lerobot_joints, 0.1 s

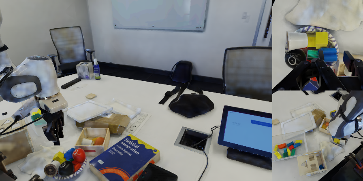R joints 18 26 -8 -149 30 173 41, 402 33 130, -3 1 -100, 87 49 -2, 41. Camera 38 -536 631, 79 43 -44, 46 -89 -3
{"j1.pos": 18.4, "j2.pos": 26.2, "j3.pos": -8.0, "j4.pos": -149.0, "j5.pos": 29.7, "j6.pos": 172.5, "j7.pos": 41.4, "grip.pos": 47}

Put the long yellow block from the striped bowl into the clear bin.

{"j1.pos": 14.3, "j2.pos": 29.1, "j3.pos": -1.6, "j4.pos": -151.5, "j5.pos": 32.9, "j6.pos": 180.5, "j7.pos": 41.2, "grip.pos": 46}
